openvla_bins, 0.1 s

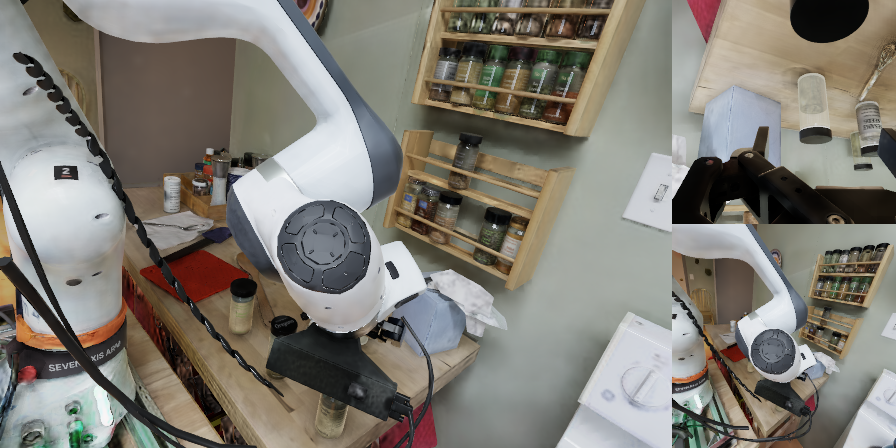R 31 157 588, 12 42 90, -92 -30 26, 81. Camera 510, 17 -92 -36

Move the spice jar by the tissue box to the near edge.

132 122 149 115 118 128 236
